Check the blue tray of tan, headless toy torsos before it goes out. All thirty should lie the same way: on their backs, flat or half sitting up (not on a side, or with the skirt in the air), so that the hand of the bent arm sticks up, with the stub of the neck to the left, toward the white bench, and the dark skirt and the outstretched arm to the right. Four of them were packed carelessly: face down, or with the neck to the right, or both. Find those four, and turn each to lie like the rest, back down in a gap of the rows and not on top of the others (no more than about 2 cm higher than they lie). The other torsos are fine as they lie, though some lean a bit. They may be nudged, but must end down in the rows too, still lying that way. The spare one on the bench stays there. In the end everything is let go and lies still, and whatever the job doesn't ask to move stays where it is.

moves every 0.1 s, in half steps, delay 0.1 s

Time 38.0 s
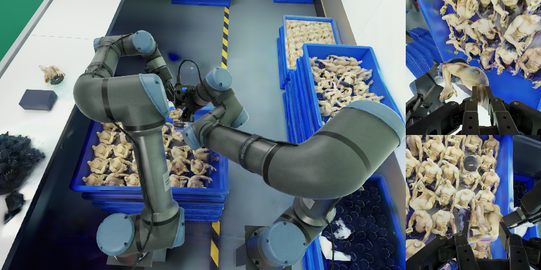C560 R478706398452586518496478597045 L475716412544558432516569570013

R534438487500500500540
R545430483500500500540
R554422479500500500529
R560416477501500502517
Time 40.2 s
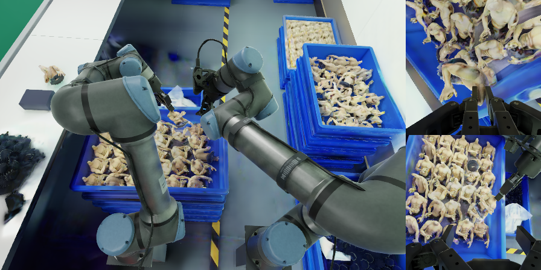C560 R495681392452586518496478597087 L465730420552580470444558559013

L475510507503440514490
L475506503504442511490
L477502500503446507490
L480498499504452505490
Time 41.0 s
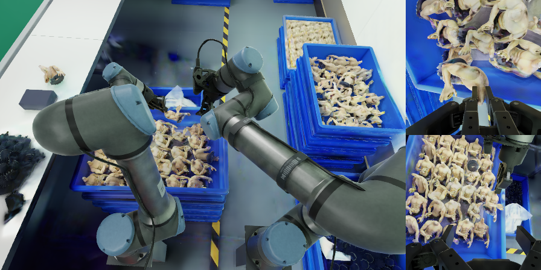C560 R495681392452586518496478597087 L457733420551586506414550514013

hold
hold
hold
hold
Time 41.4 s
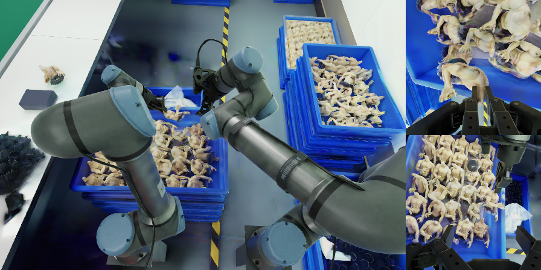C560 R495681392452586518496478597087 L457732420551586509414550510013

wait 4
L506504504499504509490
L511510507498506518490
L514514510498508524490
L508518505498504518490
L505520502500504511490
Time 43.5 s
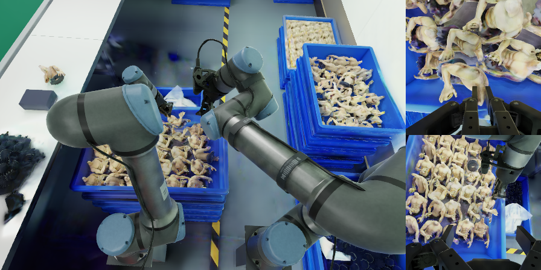C560 R495681392452586518496478597087 L460745422532595506406530517013

L502520499
L503518501502502506490
L503516501507502506490
L506514500507504508490
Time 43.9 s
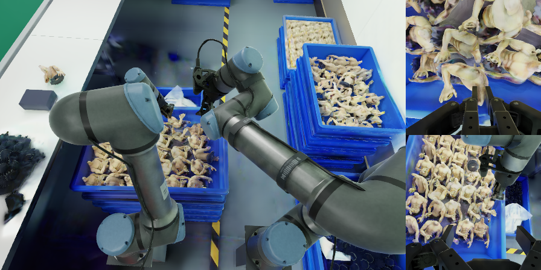C560 R495681392452586518496478597087 L460748422529595506406527519013

L504514500505504507490
L504512500505504507490
L504512499504502505490
L504510499
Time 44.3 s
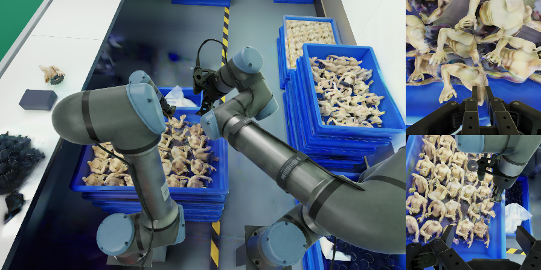C560 R495681392452586518496478597087 L461749422525596509405523522013

L502510499503502503490
L502510499
L504508499503504503490
L504508499
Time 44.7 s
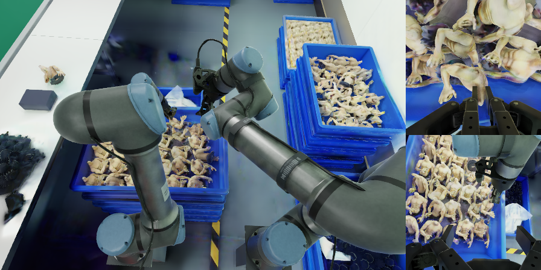C560 R495681392452586518496478597087 L462751422524596511405521523013

L502508499501502504490
L502508499501502504490
L502508499504502505490
L502508499
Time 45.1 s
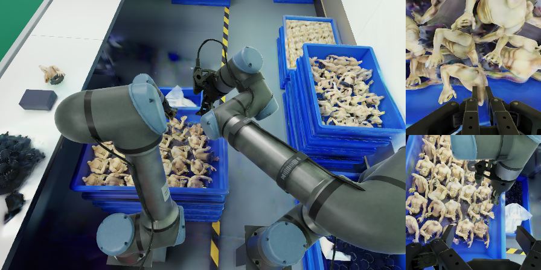C560 R495681392452586518496478597087 L462751422522597513405518525013

L502510499503502503490
L502510499
L504510499501502504490
L502508499
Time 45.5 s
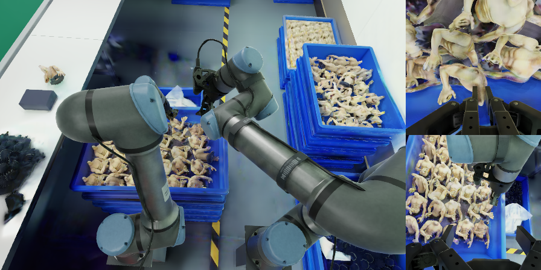C560 R495681392452586518496478597087 L462752422521597514405516527012

L504508499501502504490
L502506499
L502504499
hold
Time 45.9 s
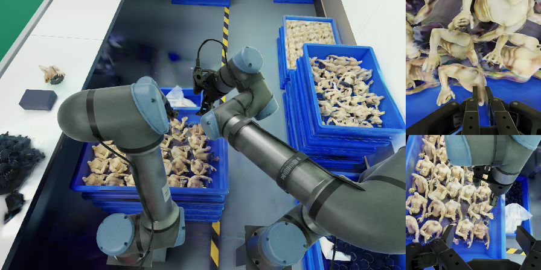C560 R495681392452586518496478597087 L463753422519597515405514527012

hold
hold
hold
hold
L500500500500500500521
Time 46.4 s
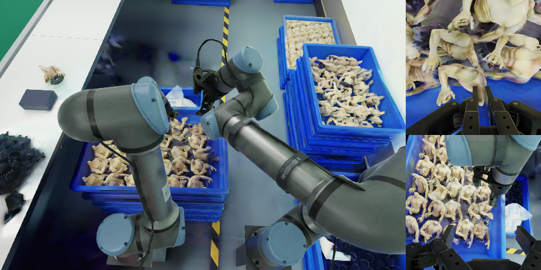C560 R495681392452586518496478597087 L463753422519597515405514527012

L500500500500500500521
L500500500500500500521
L500500500500500500511
hold
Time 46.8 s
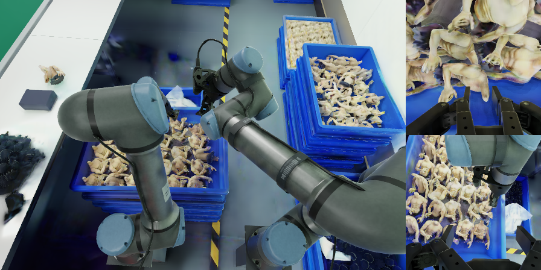C560 R495681392452586518496478597087 L463753422519597515405514527033

hold
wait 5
L494474496
L491450493
L488420492502500499540
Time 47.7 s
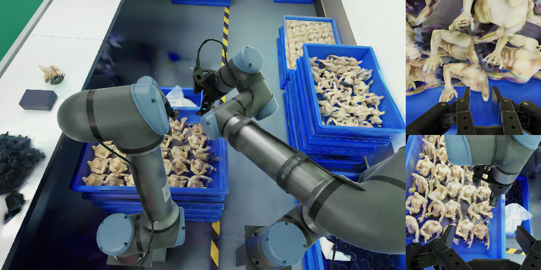C560 R495681392452586518496478597087 L462751422519597515405515528033

L491412493502500499540
L493398498502500499540
L496394500500500500540
L496390500500500500529
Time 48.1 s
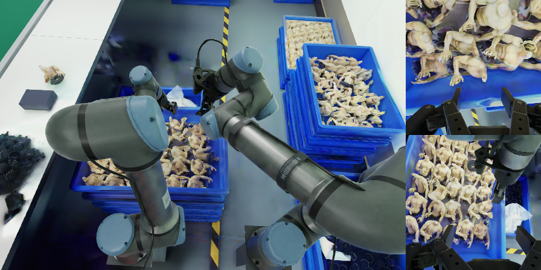C560 R495681392452586518496478597087 L461735420519597515405515528064

L497392499500500500517
L497430499500498500505
L498470501
hold
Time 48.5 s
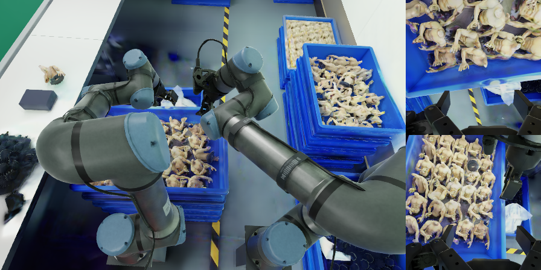C560 R495681392452586518496478597087 L460719420519597515405515527087

hold
hold
L504506488501504504500
L514524452502514510500
L529548401503526520500
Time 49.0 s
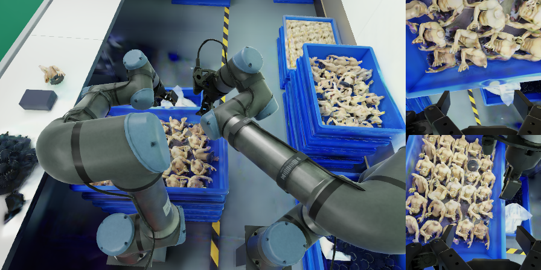C560 R495681392452586518496478597087 L461720419518597515405513529087

L537566355504536528500
L536576324504544533500
L525576307505548535500
L511570303505546535500
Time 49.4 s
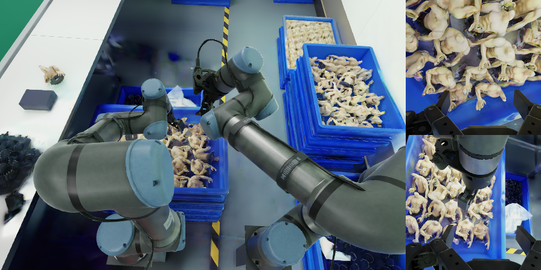C560 R495681392452586518496478597087 L467732392504599514414496550087

L500560320504542533500
L492546355502534527500
L492528407502522516500
L495510459503510507500
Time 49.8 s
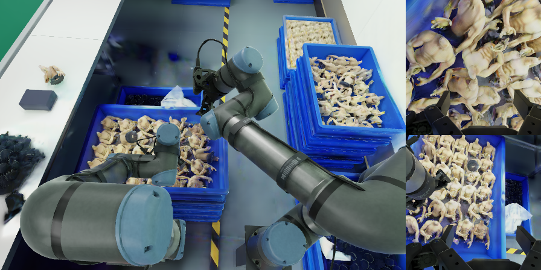C560 R495681392452586518496478597087 L467743361489598517431480570087

L500502489
hold
hold
hold
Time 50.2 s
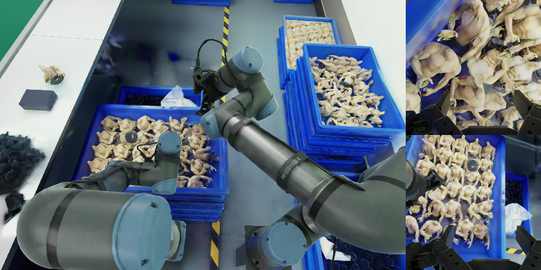C560 R495681392452586518496478597087 L466743358487597518433478571087

hold
L498508501499500498460
L497516503499502498460
L497522503501502497460
L499520503501502497463
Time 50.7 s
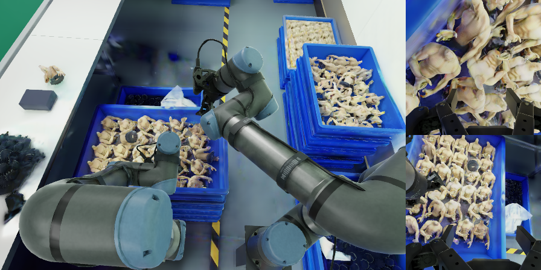C560 R495681392452586518496478597087 L466745358488598518434478572063

L499518503501502497478
L499516503499502498489
L499516503
L499514503501502497500
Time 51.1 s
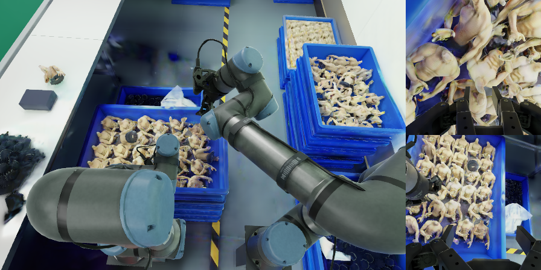C560 R495681392452586518496478597087 L466748358489598519434479572033

L499510503
L498508501
L498508501
L498510501
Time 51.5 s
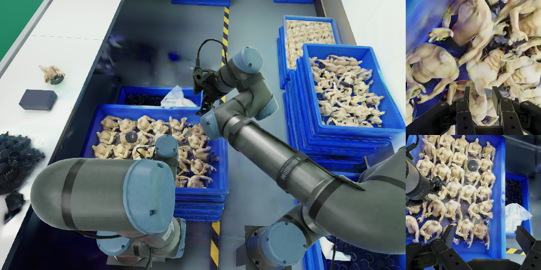C560 R495681392452586518496478597087 L465750359491598520434479573033

L501508502
L501508502
L501506502
L501506502
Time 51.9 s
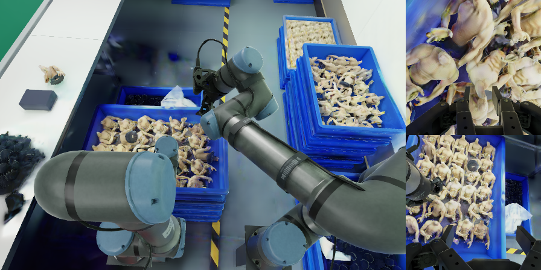C560 R495681392452586518496478597087 L465752359490598520435479573033

L500506500
L500506500
L500506500
L499506503
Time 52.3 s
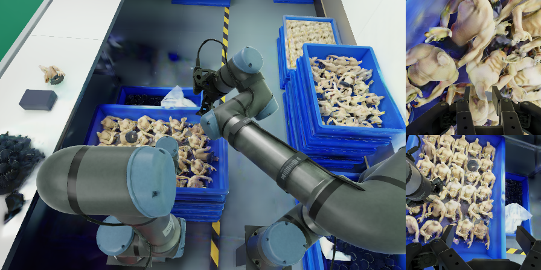C560 R495681392452586518496478597087 L465753359490598520434479573033

L499506503
L499504503
L501504502
L501506502
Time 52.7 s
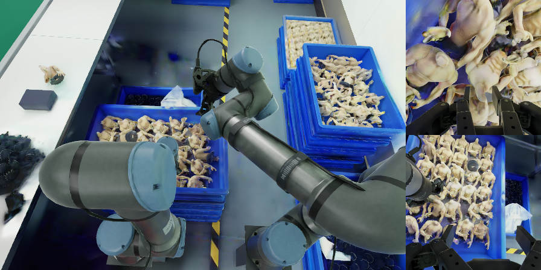C560 R495681392452586518496478597087 L465754359490598520434479573033

L501506502
L500504500
L500502500500500500467
L500500500500500500467
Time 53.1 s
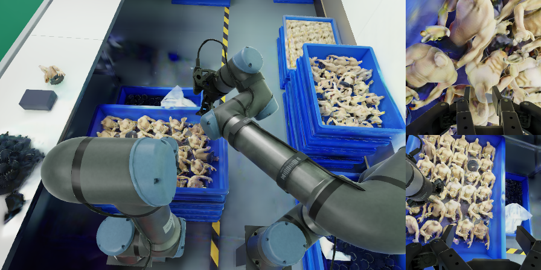C560 R495681392452586518496478597087 L465755360490598520434479573032

L500500500500500500469
L500500500500500500484
L501500502500500500486
L501500502500500500486
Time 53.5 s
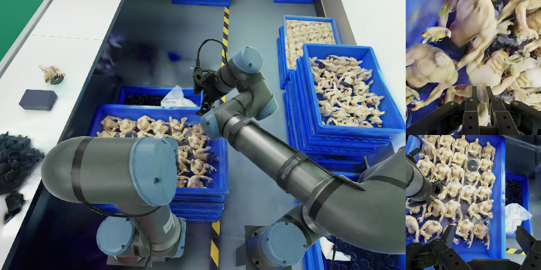C560 R495681392452586518496478597087 L465755360490598520434479573014

L500500500500500500486
hold
hold
hold
